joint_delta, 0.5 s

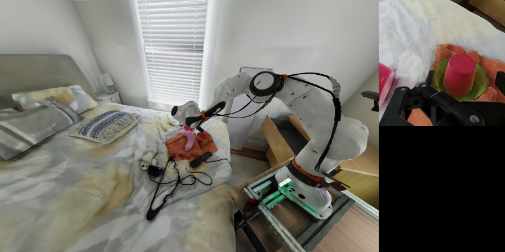R joints 10 60 36 -79 -71 90 -32, 614 222 138, 14 -71 -69, -99 -14 -5, 89. Camera -56 649 693, 75 -36 -56, -41 -91 3

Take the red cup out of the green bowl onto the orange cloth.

R507501494503509504494499
